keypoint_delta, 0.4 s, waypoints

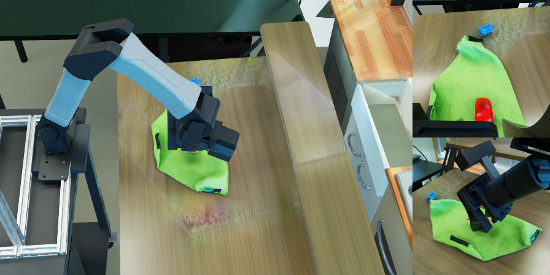R -35 1126 868, -4 70 71, 100 2 3, 60. Camera 1148, 0 79 62, 100 0 0

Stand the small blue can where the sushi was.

R495439531529523487528513471
